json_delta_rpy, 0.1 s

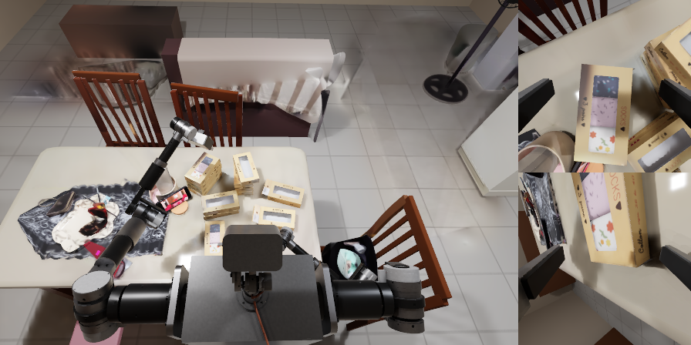R 295 111 73, 19 75 -64, -15 -62 -77, 80. L 733 230 265, 39 -18 -90, -41 -91 0, 82. Camera -132 4 1282, 57 -3 -82, -2 -100 2

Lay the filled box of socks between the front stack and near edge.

{"right": {"position": {"x": -1.0, "y": -3.4, "z": 7.1}, "grip": 0.99}, "left": {"grip": 1.00}}
